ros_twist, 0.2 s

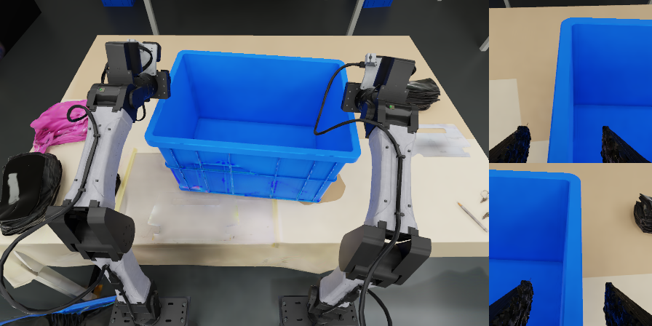R 471 -325 373, 86 -9 -50, -11 -99 0, 50. L 525 202 375, 87 -8 -49, -10 -100 0, 49. Camera -81 -23 849, 57 -1 -82, -1 -100 1

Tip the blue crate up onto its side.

right_twist: {linear: {x: -0.021, y: 0.004, z: -0.109}, angular: {x: 0.06, y: 0.51, z: 0.00}}
right_gripper: {position: 0.050}
left_twist: {linear: {x: -0.017, y: 0.003, z: -0.108}, angular: {x: 0.07, y: 0.51, z: 0.00}}
left_gripper: {position: 0.050}
